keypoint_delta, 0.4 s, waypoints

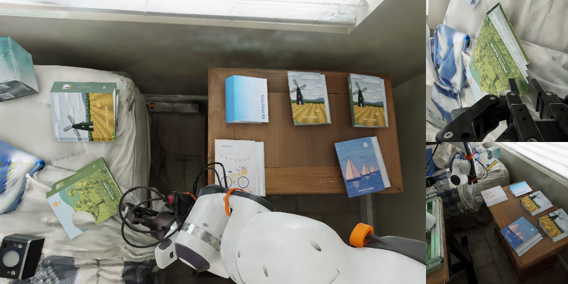R -172 842 -54, -83 44 35, 44 90 -8, 20. Camera 876, 8 98 16, 100 -8 0

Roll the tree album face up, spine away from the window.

R519494528458443445512548479
